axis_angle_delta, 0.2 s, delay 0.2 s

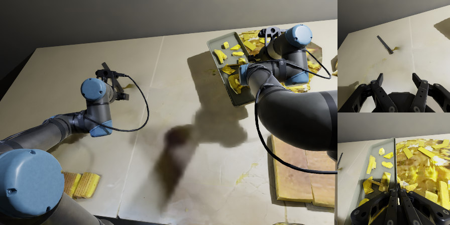R 831 -267 130, 47 40 -79, 31 -91 -27, 5. L 601 338 191, 55 27 -79, 8 -96 -27, 87. Camera 0 -199 937, 54 28 -79, 16 -96 -23

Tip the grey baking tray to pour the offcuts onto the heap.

right position: 6.8 -10.8 0.7; rotation: -0.52 -0.19 0.83 7.0; gripper: 0.0
left position: 0.0 0.0 0.0; gripper: 8.8
